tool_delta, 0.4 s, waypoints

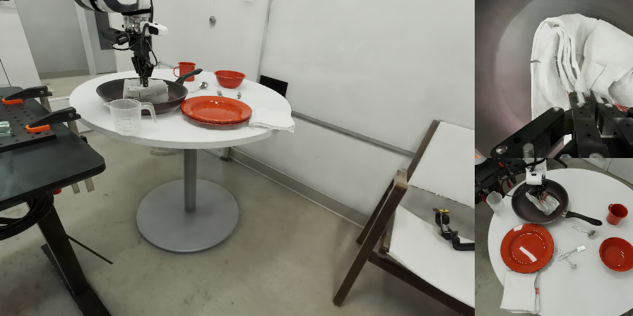R -312 265 873, 0 100 -1, -68 1 73, 9. Camera 340, 6 53 85, 99 -11 0

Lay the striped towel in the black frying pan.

R500500500500500500540
